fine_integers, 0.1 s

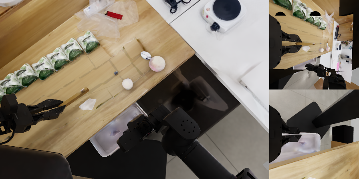R 148 -94 -60, -33 37 -87, 70 71 3, 3. L 239 161 62, 44 -56 -71, -74 -67 7, 14. Camera 173 -184 855, 20 9 -98, 12 -99 -7
14845,-9361,-6049,-10036,-24593,-3041,287,23925,16123,6249,23905,-10281,9470,1406

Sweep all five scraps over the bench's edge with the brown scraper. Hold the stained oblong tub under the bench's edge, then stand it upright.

14845,-9361,-6049,-10030,-24591,-3064,0,23924,16132,3983,23891,-10296,9481,0
